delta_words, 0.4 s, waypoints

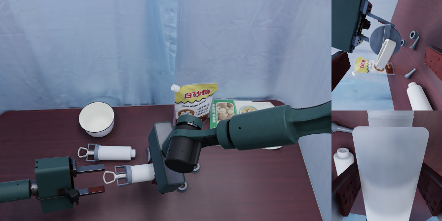R -31 782 296, -28 96 3, 21 9 -97, 43. L -169 753 265, 95 21 22, -11 92 -38, 71. Camera 918, 0 85 53, 100 0 0

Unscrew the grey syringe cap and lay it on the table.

R right 0 tipaway 0 close 43 L right 54 down 12 away 14 tipaway 0 close 1
